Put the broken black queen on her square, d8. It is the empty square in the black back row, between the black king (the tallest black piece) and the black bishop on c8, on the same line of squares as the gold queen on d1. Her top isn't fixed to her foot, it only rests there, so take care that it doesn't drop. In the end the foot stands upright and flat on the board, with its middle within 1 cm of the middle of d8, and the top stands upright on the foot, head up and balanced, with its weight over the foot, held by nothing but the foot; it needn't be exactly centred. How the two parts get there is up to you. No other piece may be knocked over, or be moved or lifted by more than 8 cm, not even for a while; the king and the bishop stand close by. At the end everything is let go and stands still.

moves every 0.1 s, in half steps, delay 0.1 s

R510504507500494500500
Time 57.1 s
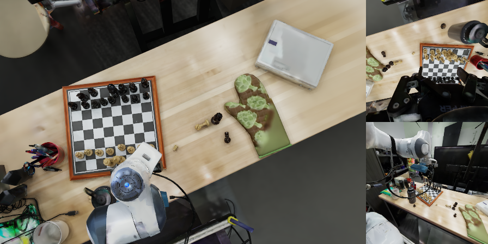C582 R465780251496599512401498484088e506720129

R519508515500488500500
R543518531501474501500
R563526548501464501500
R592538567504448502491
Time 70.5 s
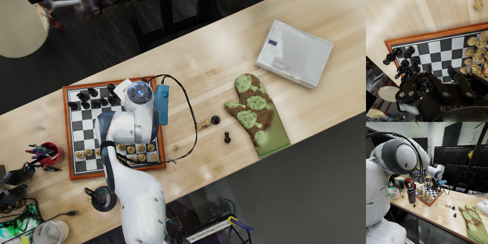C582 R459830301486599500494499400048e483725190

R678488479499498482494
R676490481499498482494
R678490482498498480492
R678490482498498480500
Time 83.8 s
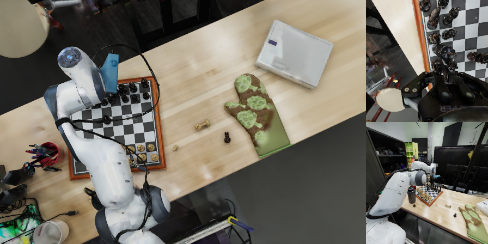C582 R421836328504600498495499400020e464759218

R503532494
R503526494
R502522496
R502518496
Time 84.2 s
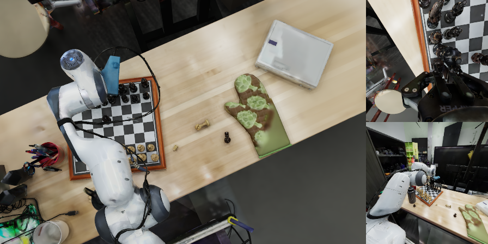C582 R421841327504600498494498400019e464760218

R502514496
R502510496503500497514
R502508496503500497507
R502508496503500497507
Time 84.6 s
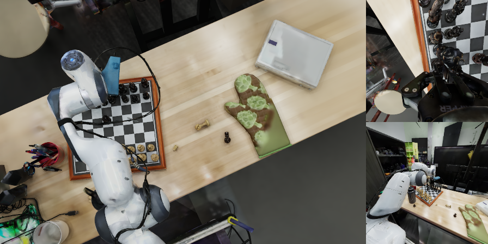C582 R421841327504600498494499400023e463760218

R503506494
R506502495
R507496496
R510494496
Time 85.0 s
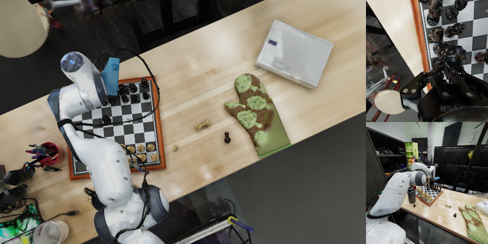C582 R420843327504600499494499400026e463760218

R510494496
R507494496
R506494497
R503496500
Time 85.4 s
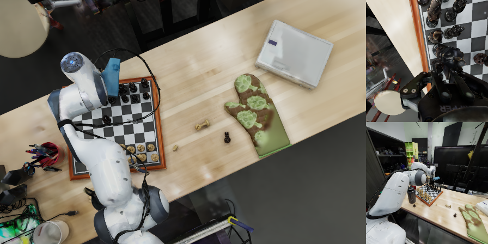C582 R421843327505600499494499400026e463759217

hold
R500490503
R499482501
R499458501
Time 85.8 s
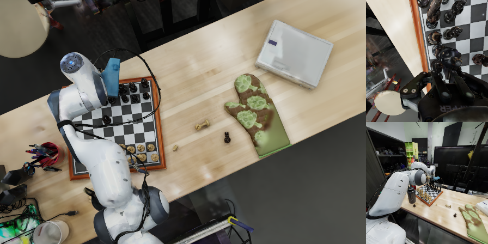C582 R422842327506600500494500400026e463758217

R500438500
R500418497
R499404496
R501416483499500501500
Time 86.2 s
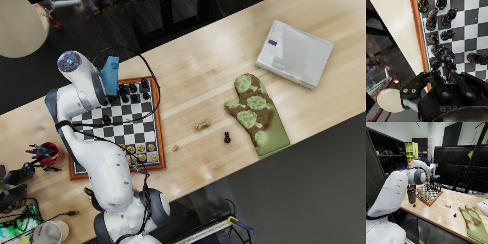C582 R422832326505600500494500400026e464755215

R502434470498500504500
R508462441497498511507
R512486413495498518507
R514498389495498524517
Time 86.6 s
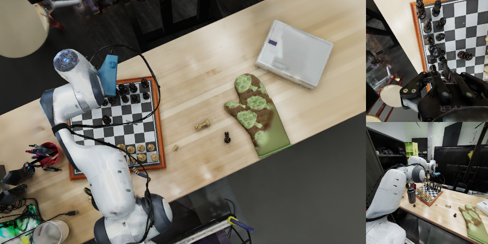C582 R423823322503600501494501400033e467747210

R513502367493498531511
R509504366492496532516
R507506376495496532507
R502514408496496528506
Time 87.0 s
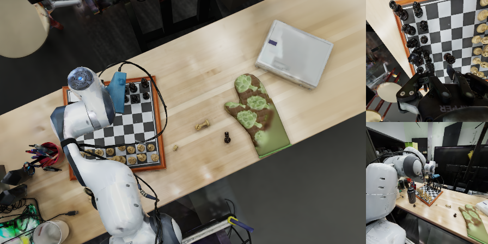C582 R426825308495600500493499400047e473734200

R496520440496498525500
R491514470496498520500
R487506495498498515500
R483496508499498514500
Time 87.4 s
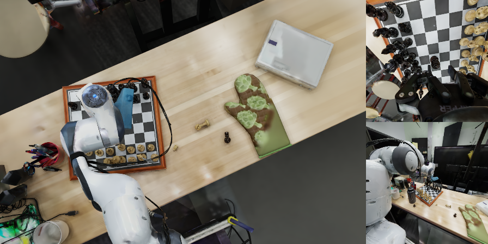C582 R428829297488599498493497400050e477727192

R481488512501498513500
R480486513501496513500
R481486512501496513500
R485488511501498510500
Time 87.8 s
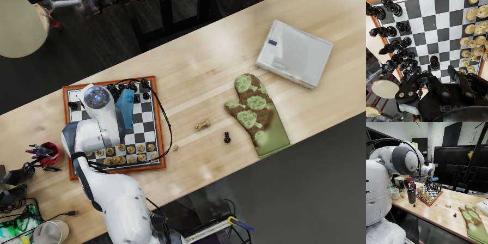C582 R427829297486599498494497400050e478727191

R491490511500500506500
R494492508
R493496507
R494498505
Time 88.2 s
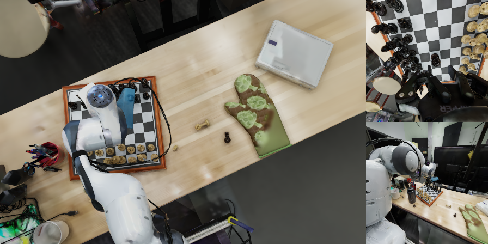C582 R426828298483598499494498400050e478727192

R497502503
R499504501
R500506500
R500506503
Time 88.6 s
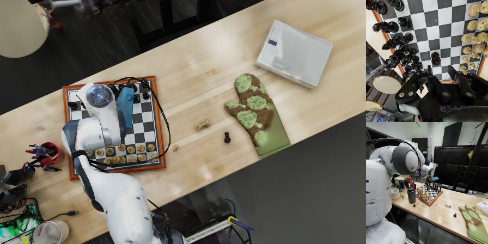C582 R426827298482598498495497400050e478727192

R500504503
R500504506
R500504506
R501504504
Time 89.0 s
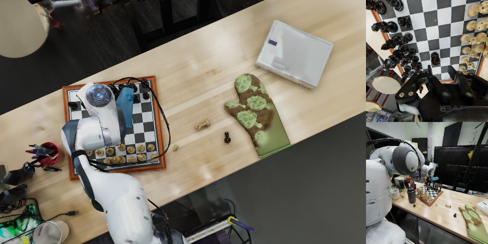C582 R425827298482598498495497400050e478727192

R500504503
hold
hold
hold
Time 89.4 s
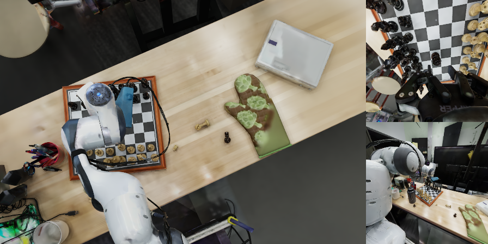C582 R425828298483598498495497400050e478728193

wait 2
R503506500
R501514499
R501530499
R500546500
R500558500501500501495
R499564501501500501495
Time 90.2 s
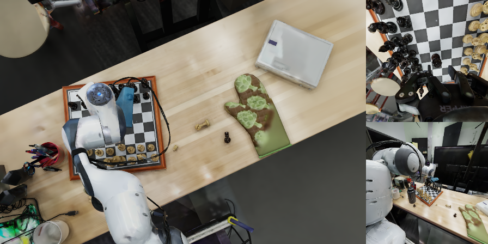C582 R426831298483599497495496400050e477729194

R500556497503498503493
R499546496
R500528494
R500514492
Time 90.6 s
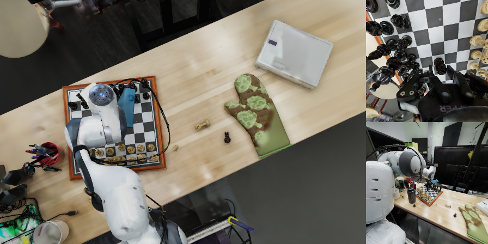C582 R426839299484599497494496400043e476731197

R500506492
R500502492
R500502492
R499502490
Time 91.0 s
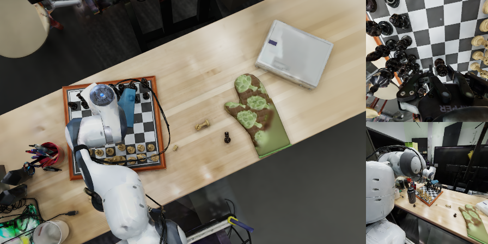C582 R426840300483599497494496400043e475731197

R500502489
R500500489
R502496490
R502490490
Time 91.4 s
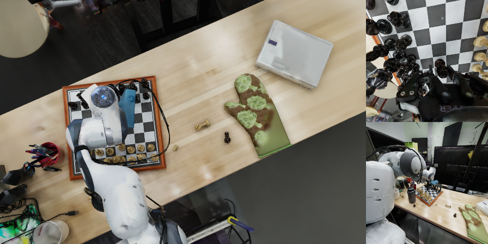C582 R425841299482598498495497400043e476731197

R502490493
R502492496
R501496499
hold
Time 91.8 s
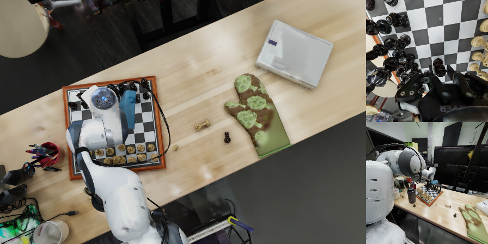C582 R426839298482598498495497400043e476730196

hold
R499504501
R499504501
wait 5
R500502503499500499460
R500502503499500499460
